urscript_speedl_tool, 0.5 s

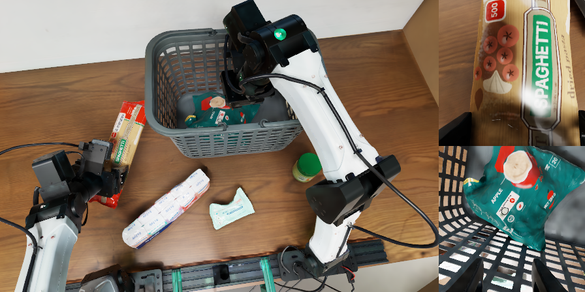R 36 551 354, -22 95 22, 95 16 28, 36. L -286 702 243, 15 73 67, 97 2 -24, 75. Camera 830, 0 92 40, 100 0 0

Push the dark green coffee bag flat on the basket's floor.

speedl(in_tool([-0.011, 0.011, 0.114, -0.14, -0.21, 0.13]), a=5) # right
rq_move(186) # right
speedl(in_tool([0.015, 0.019, 0.118, 0.25, 0.00, -0.29]), a=5) # left
rq_move(173) # left
